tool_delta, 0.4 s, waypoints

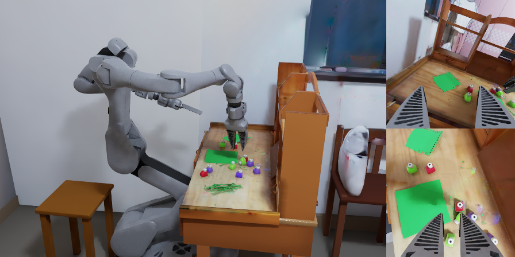R 215 712 1696, 13 96 25, 90 0 -43, 38. L 37 647 2029, 92 37 -10, 2 -31 -95, 119. Camera 795, 0 34 94, 100 0 0

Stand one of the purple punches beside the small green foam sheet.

R358419469497510510510 L500500500500500500501
